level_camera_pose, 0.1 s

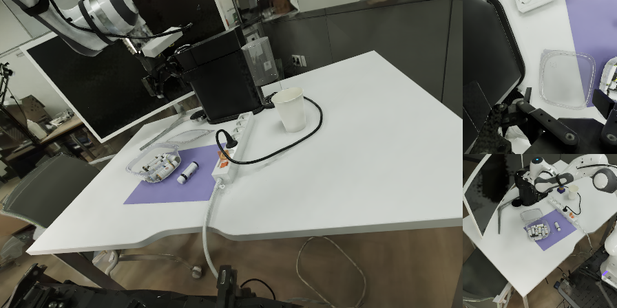R -270 172 752, 7 99 10, -57 12 -81, 88. Camera 363, -21 52 83, 93 38 0
R432543438507599510443512419088

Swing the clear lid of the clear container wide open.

done
